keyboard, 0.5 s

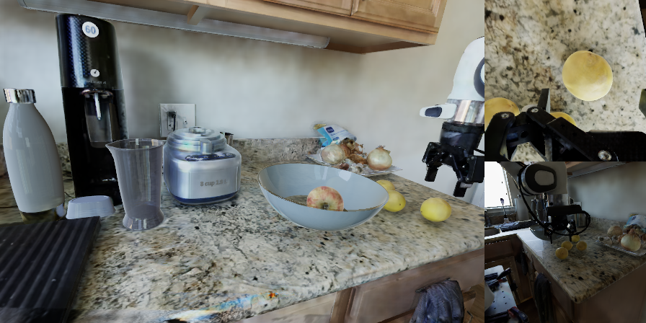R 518 218 553, 0 100 0, -2 0 -100, 88. Camera 307, 2 30 95, 100 -6 0

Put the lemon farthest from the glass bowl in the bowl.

> f45 q25
